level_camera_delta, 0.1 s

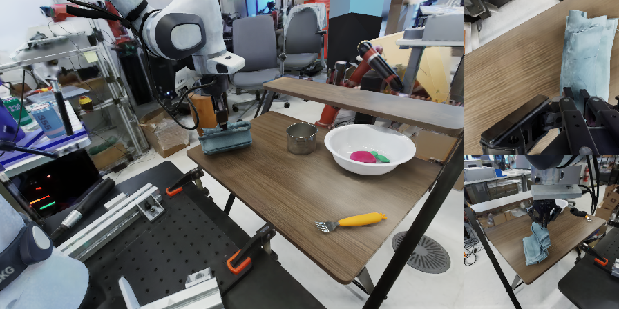R -73 303 625, -1 100 6, -18 -6 98, 9. Camera 425, -8 55 83, 99 14 0

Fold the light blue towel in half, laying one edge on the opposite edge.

R503502523469498495491
